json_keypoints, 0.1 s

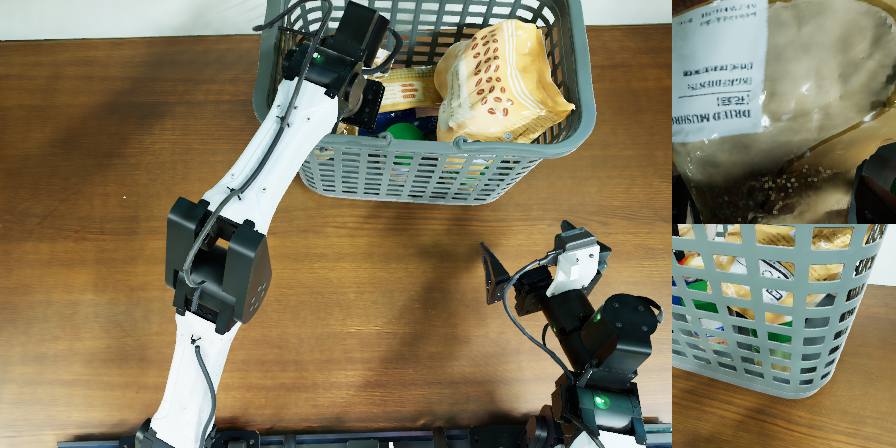R 274 -231 154, 94 24 -25, 25 -97 0, 119. L 509 19 143, 44 -9 -89, -23 -97 -2, 76. Camera 26 36 893, 36 0 -93, -2 -100 -1
{"right": {"points": [161.9, -260.2, 183.8, 256.9, -163.8, 154.0, 291.7, -298.1, 153.3]}, "left": {"points": [455.7, 29.1, 250.3, 497.6, -27.8, 142.2, 520.1, 65.1, 144.2]}}

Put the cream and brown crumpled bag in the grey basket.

{"right": {"points": [162.0, -260.2, 184.0, 256.9, -163.7, 154.1, 291.8, -298.3, 153.5]}, "left": {"points": [455.7, 28.9, 251.9, 498.1, -29.2, 144.3, 520.9, 65.1, 146.2]}}
